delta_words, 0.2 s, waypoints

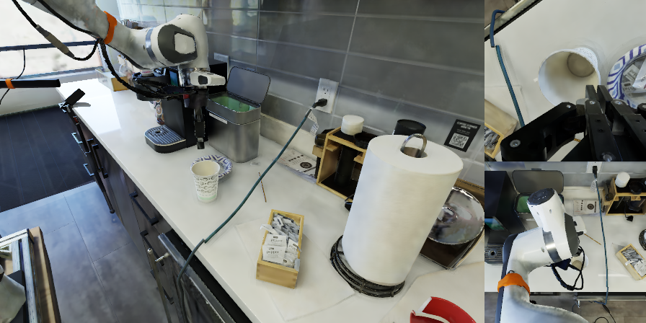R -122 369 679, 5 96 -28, -19 28 94, 8. Camera 539, 1 53 85, 100 -1 0

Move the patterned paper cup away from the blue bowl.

R right 2 down 14 near 1 tipaway 3 tipleft 1 open 24
